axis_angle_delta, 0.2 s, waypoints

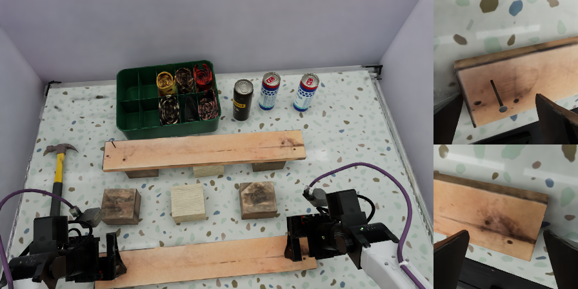R 202 -212 30, 22 35 -91, 19 -93 -32, 85. L 146 273 30, 29 -28 -91, 3 -95 30, 83. Camera 49 -7 872, 47 2 -88, 2 -100 -1

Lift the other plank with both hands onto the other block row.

right position: -0.1 1.1 0.1; rotation: 0.94 -0.05 0.33 0.3; gripper: 8.4
left position: 0.1 -1.1 0.1; rotation: -0.55 -0.28 -0.79 0.2; gripper: 8.1
